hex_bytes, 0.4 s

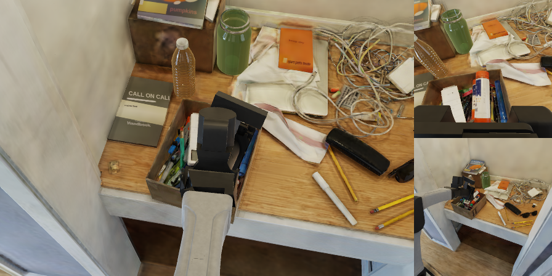R 42 672 407, 25 55 79, 91 14 -39, 23. Camera 816, 0 84 54, 100 0 0

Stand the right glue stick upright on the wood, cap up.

7FC7FD80C800800800FFF
